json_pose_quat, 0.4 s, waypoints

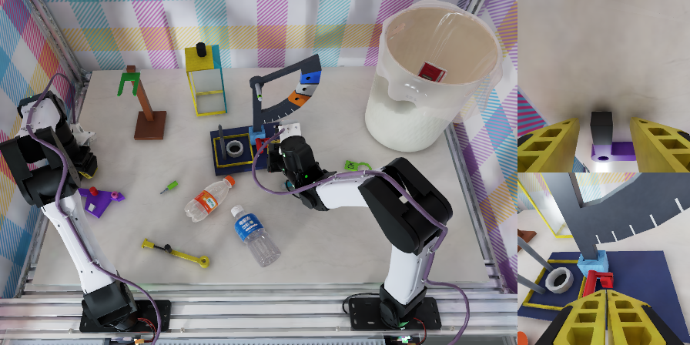R 413 -45 95, 84 33 -43, 29 -94 -16, 0. L 380 497 13, -17 3 -98, -15 -99 0, 47. Camera -166 -6 948, 50 1 -87, -1 -100 -1
{"right": {"position": [0.413, -0.045, 0.095], "rotation": [0.146, -0.841, -0.082, -0.515], "gripper": 0.000}, "left": {"position": [0.380, 0.497, 0.013], "rotation": [0.007, -0.993, 0.076, 0.089], "gripper": 0.047}}

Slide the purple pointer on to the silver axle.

{"right": {"position": [0.414, -0.045, 0.095], "rotation": [0.146, -0.841, -0.081, -0.515]}, "left": {"position": [0.380, 0.498, 0.015], "rotation": [0.003, -0.993, 0.075, 0.090]}}
